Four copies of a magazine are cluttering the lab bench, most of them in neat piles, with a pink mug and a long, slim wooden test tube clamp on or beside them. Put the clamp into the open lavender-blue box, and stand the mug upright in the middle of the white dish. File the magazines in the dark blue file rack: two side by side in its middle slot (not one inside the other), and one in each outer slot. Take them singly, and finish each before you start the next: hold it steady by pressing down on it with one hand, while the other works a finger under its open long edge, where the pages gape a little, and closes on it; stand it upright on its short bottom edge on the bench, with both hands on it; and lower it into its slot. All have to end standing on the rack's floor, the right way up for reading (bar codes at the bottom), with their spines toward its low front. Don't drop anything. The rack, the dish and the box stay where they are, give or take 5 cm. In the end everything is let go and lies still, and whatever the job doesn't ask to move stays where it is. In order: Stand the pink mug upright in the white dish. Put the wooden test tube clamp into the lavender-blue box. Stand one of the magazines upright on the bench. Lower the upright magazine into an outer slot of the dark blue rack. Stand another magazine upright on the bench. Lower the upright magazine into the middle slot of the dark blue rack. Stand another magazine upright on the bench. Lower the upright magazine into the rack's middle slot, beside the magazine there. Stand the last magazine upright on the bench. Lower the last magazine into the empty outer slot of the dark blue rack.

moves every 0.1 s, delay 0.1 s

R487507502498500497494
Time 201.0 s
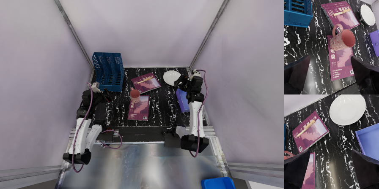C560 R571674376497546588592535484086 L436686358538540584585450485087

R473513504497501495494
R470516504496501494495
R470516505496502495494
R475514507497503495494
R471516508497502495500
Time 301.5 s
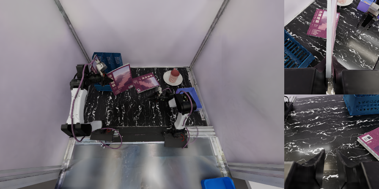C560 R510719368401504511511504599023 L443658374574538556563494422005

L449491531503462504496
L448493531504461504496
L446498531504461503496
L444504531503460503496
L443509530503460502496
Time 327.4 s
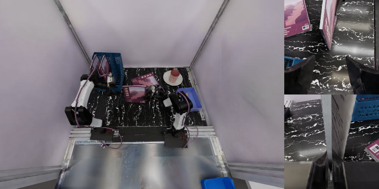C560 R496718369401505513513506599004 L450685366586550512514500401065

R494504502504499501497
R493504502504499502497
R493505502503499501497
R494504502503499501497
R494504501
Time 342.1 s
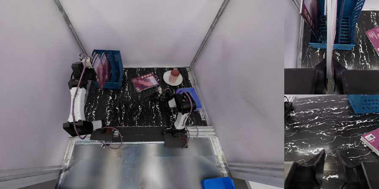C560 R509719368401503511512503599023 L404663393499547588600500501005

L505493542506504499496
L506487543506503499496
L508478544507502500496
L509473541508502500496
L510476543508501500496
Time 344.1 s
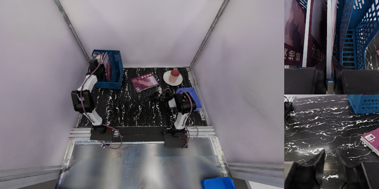C560 R509719368401503511512503599023 L408691431502546589600501498005

L506495500505500498496
L506494500505500498496
L506496500504500498496
L506499499503500498496
L506500498
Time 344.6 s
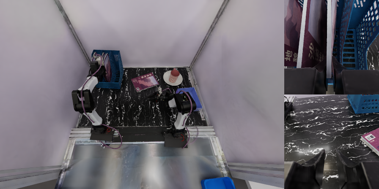C560 R509719368401503511512503599023 L408694431502544590600501498005

L506503497
L507506496500500498496
L507507496
L506507496
L506507496
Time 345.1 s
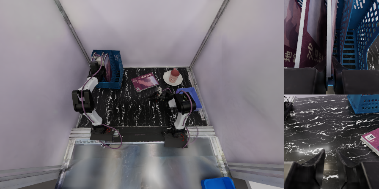C560 R509719368401503511512503599023 L408694431502542591600501498006

L506507496
L506507496
L506507496
L506507496
L505507496498501498496
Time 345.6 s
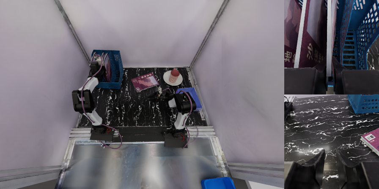C560 R509719368401503511512503599023 L408694431501541591600501499005

L504507496497501498496
L504506496497501498496
L504506496497501498496
L504506496497501498496
L504506496497501498496
L504506496497501498496
L504506496497501498496
L504506496497501499496
L503506496497501499496
L503506496497501499496
L503506496497501499496
L503506497497501499496
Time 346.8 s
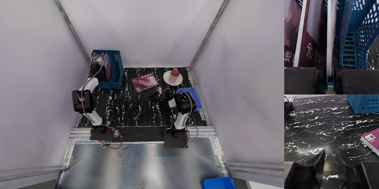C560 R509719368401503511512503599023 L408694431501540592600501499005

L503506497497501499496
L503506497497501499496
L502506497497501499496
L502506497497501499496
L502505498
L502505498
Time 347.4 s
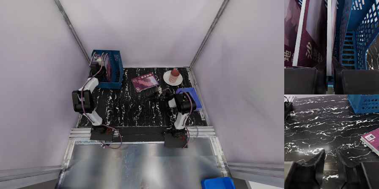C560 R509719368401503511512503599023 L409694431501540592600500499005

L502505498
L501504498
L501503499
L501503499
L501503499
L501503499
L501503499
L501503499
L501503500
L501503500
L501503500
L500503500
R499501501492504501500 L500503500499500500517
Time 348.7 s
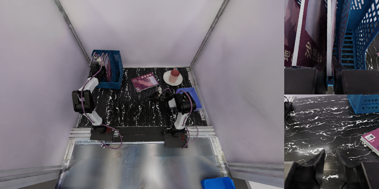C560 R509719368401503511512503599023 L409694431501541591600500498005

R497502503485508502500 L500503500499500500517
R497503503479511503500 L498501485499500501514
R496505504476513504500 L487483480507497506500
R496505502480511504500 L481468485513495507500
R496505503480511504500 L481450482517496508500
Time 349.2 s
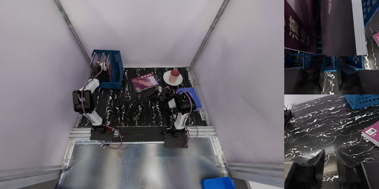C560 R509719369402504520520520596023 L415708420510558581599491494021

R497506504480511503500 L480439485521496508500
R497507503481510503500 L480443488521496509500
R497507503482510503500 L492443494520500509500
R497508502481510503500 L503441502519504510500
R497508502481510503500 L512440505518507510500
